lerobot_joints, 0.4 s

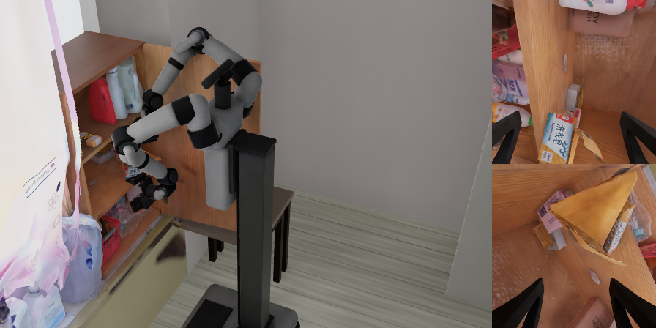R joints -114 17 -113 -104 -63 -39 -42, 395 -84 217, 54 -30 -78, -62 48 -62, 58. L joints -70 26 -129 -110 -126 -34 -92, 345 95 85, 97 -10 -24, 24 4 97, 89. Camera -838 1714 1545, 32 -76 -56, -92 -39 0
{"right_j1.pos": -114.2, "right_j2.pos": 16.8, "right_j3.pos": -113.0, "right_j4.pos": -104.0, "right_j5.pos": -62.7, "right_j6.pos": -39.3, "right_j7.pos": -42.2, "right_grip.pos": 65, "left_j1.pos": -69.9, "left_j2.pos": 25.6, "left_j3.pos": -129.4, "left_j4.pos": -110.0, "left_j5.pos": -126.5, "left_j6.pos": -34.5, "left_j7.pos": -92.0, "left_grip.pos": 99}

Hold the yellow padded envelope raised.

{"right_j1.pos": -102.9, "right_j2.pos": 5.4, "right_j3.pos": -118.8, "right_j4.pos": -99.6, "right_j5.pos": -50.1, "right_j6.pos": -27.9, "right_j7.pos": -65.8, "right_grip.pos": 64, "left_j1.pos": -69.9, "left_j2.pos": 25.6, "left_j3.pos": -129.4, "left_j4.pos": -110.0, "left_j5.pos": -126.5, "left_j6.pos": -34.5, "left_j7.pos": -92.0, "left_grip.pos": 100}
